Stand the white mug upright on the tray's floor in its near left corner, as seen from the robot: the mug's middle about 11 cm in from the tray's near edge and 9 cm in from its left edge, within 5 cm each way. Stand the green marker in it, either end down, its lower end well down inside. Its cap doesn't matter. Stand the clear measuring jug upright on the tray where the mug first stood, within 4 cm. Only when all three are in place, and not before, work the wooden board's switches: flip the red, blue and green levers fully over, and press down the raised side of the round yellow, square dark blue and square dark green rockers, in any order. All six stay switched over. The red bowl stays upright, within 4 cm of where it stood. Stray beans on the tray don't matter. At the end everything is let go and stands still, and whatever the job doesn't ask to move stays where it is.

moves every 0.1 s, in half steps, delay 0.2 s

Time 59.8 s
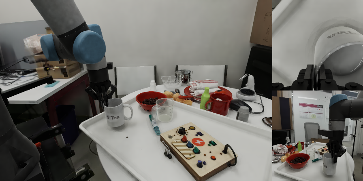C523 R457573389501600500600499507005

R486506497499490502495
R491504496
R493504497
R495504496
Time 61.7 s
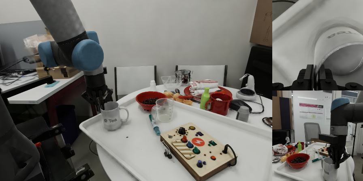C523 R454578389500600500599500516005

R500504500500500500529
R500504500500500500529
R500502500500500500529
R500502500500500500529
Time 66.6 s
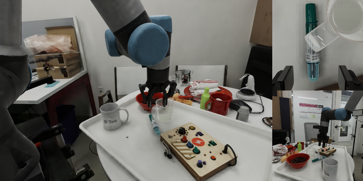C523 R513571379498599514599500514046

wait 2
R498510499
R499522497
R498534495
R494542493500498500500
R493548491
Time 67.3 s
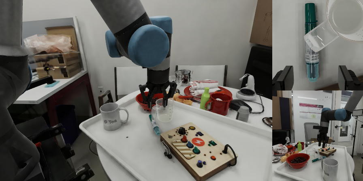C523 R514573379498599514599500514046

R493550491
R493552491
R493552491
R493542491
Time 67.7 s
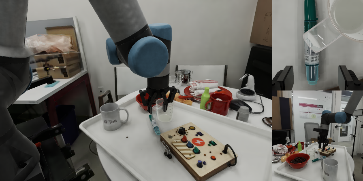C523 R513578379498599514599500514046

R493542491500498500494
R493542491500498500494
R493546491500498500494
R493548491
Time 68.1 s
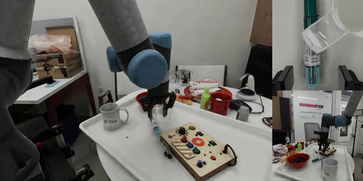C523 R513583378498599514599500515046

R493550491
R493552491499498502500
R493552491
R493542491
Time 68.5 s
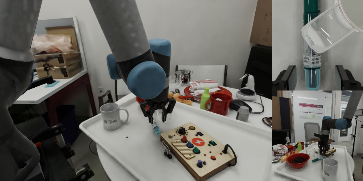C523 R513589377498599514599499516040

R494538493
R493532495
R495528496
R495524496
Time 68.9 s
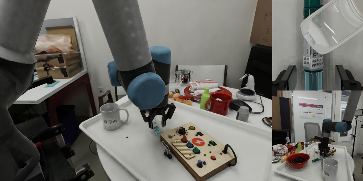C523 R513594376498599514599500516040

R497518497
R497514497
R498508499500500500460
R498506499500500500460
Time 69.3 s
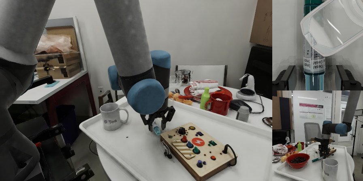C523 R512596376498599514599500516040

R498504499500500500460
hold
R498502499500500500475
R498500499500500500479
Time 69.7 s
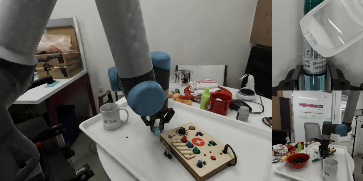C523 R512597376498599514599500516021

R496500499500500500479
R496500499500500500479
hold
hold
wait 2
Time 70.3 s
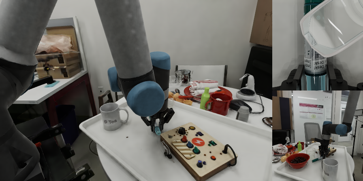C523 R512597376498599514599500516021

R494498498
R488494497
R478494496
R468492494
R467492496
R464486494
R461484495
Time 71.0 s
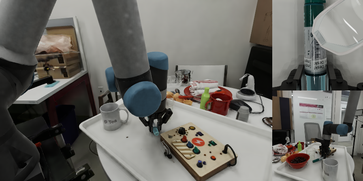C523 R509597375498599514599500516021

R465482497
R465458497
R467436497
R475402499
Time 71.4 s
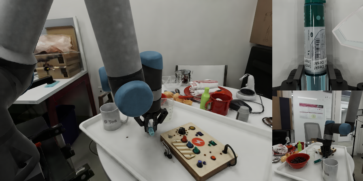C523 R505595374497599514599500516021

R478376500
R487356499488498497490
R491342501478498496490
R494336500468498494490
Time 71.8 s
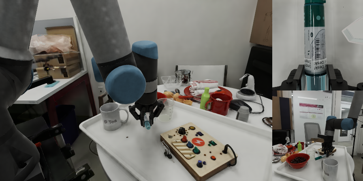C523 R502584374498599514599500516021

R498330499462500493490
R500328500460500493490
R501326498458500492490
R500364500468500494490
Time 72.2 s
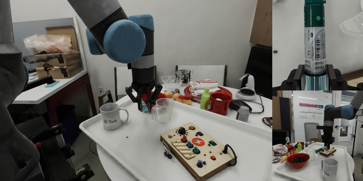C523 R501565373499600500599501516021

R500404500478498496490
R501440503487498495490
R501466503494498498490
R503480503
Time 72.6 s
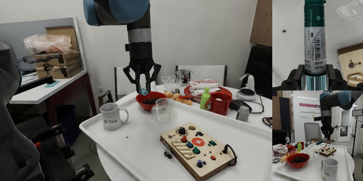C523 R501551373501599487599501516021

R503488503
R503492503
R501494503
hold
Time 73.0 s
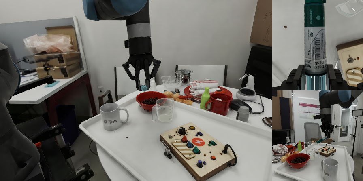C523 R501548373502599486599501517021

hold
hold
hold
hold
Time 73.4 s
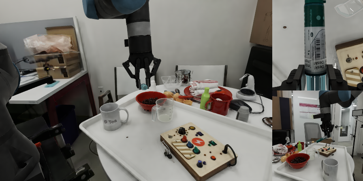C523 R501548373502599487599500517021

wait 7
R497504501497502501490
R491508505496506505490
R480512512492514510490
R466516521489522517490
R452518528482530523490
R437520533475538529490
R422520538466546532490
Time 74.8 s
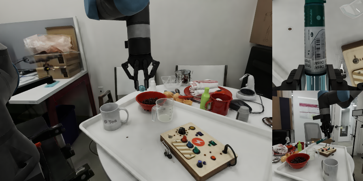C523 R498550375496598483599506510021

R411516540456550534490
R400510540448554533490
R395502537440554532490
R390492533431554526490
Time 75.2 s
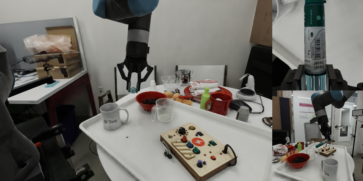C523 R489553379478593472597520489021

R390484532426552522490
R392476528422548516490
R397468526420542511490
R407464523422536506490
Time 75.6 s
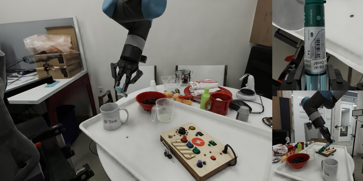C523 R475552382459579454589524462021

R416460520428528503490
R431462517435522500490
R445466514447516498490
R461474512460510497490
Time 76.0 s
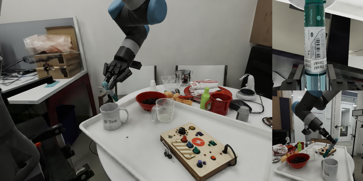C523 R464548384449561439582511443021

R475482509475506499490
R486488507486504499490
R493494506492502499490
R498496506
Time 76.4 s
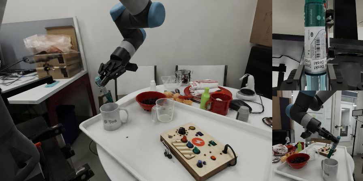C523 R460546385447551432579501439021

R499498504
R500498504
R500498504
hold
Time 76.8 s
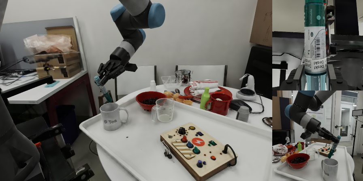C523 R459545386447550432579500438021

hold
hold
hold
hold
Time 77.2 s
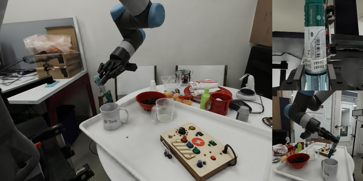C523 R459545386447550432579500438021

hold
R499512497
R499524497
R499536497
R499544497
R499548497
R499550497
R499552497
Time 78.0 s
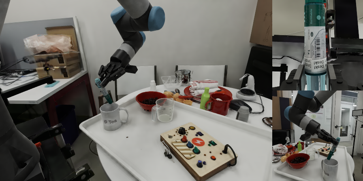C523 R460549386447550432579500438021

R499552497
R499544497
R497544497
R497544497
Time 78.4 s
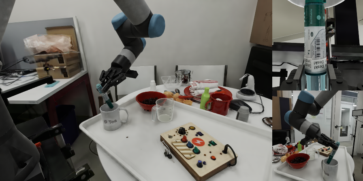C523 R460555387447550432579500438021

R497546497
R497548497
R497550497
R497552497
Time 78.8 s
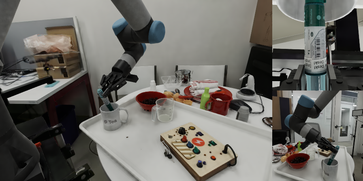C523 R460560387447550432579500438021

R497552497
R497552497
R498540495
R498534495
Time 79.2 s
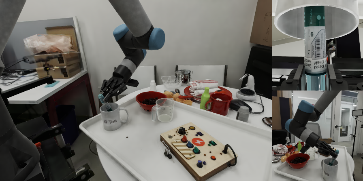C523 R460566387447550432579500438021

R498528495
R497520497500500500519
R499514497500500500519
R499508497499500502519
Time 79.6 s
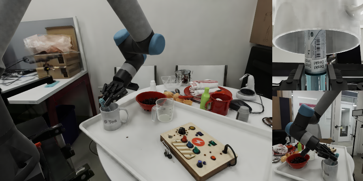C523 R460570386447550432579500438021

R497504497499500502519
R497502497499500502512
hold
hold
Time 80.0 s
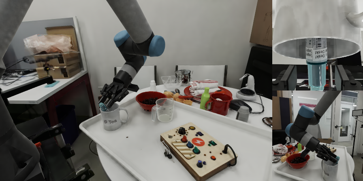C523 R459571386447550432579500439040

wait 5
R505476504
R509450510
R515426517
R520408521
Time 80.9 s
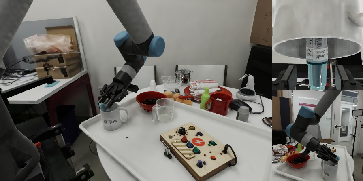C523 R459570386446549431579500439040

R521398523
R522394526
R517416522
R513440516
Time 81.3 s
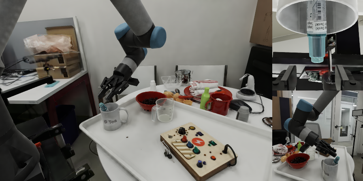C523 R461560388446549431579500439040

R510462513
R507478509
R506486507
R504492506
